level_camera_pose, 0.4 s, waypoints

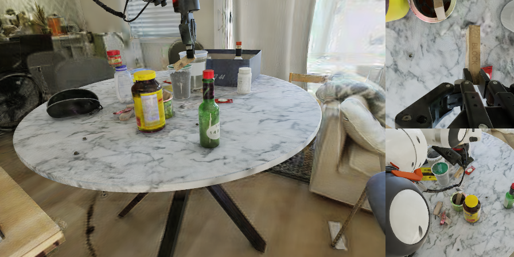R -12 100 718, 3 100 -2, 19 1 98, 15. Camera 280, -2 44 90, 100 5 0
R497525430503600498519501598015

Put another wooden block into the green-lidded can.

R481525426516599498515500599000
